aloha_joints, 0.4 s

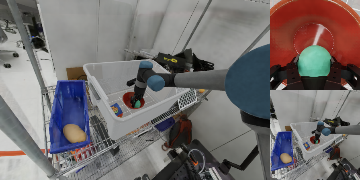R joints -193 -40 78 -120 -91 -31, 712 -36 37, -14 1 -99, 30 -95 -5, 49. Camera 370 371 571, 55 -56 -62, -53 -81 26
[-3.374, -0.696, 1.359, -2.096, -1.589, -0.544, 0.57]

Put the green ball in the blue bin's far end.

[-3.373, -0.736, 1.351, -2.048, -1.592, -0.543, 0.10]
